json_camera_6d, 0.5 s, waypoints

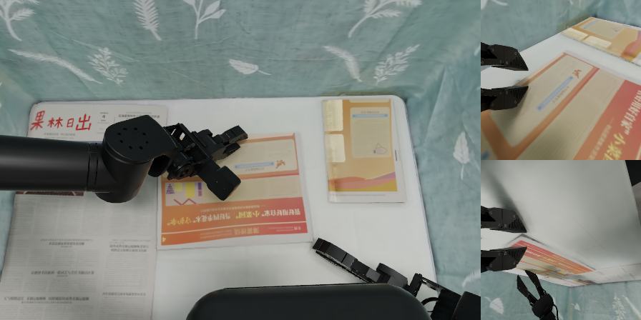R 182 196 704, -70 -33 63, -42 -53 -74, 26. L -6 -49 776, 50 -24 84, -55 66 51, 29. Camera 761, 0 -28 -96
{"right": {"position": [0.182, 0.196, 0.704], "rotation": [-0.579, 0.782, -0.231, -0.419, -0.529, -0.738], "gripper": 0.026}, "left": {"position": [-0.006, -0.049, 0.776], "rotation": [0.675, 0.710, -0.200, -0.547, 0.664, 0.510], "gripper": 0.029}}

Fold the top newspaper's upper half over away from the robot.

{"right": {"position": [0.181, 0.198, 0.714], "rotation": [-0.576, 0.784, -0.230, -0.421, -0.526, -0.739], "gripper": 0.025}, "left": {"position": [-0.006, -0.047, 0.785], "rotation": [0.674, 0.711, -0.201, -0.548, 0.664, 0.509], "gripper": 0.030}}
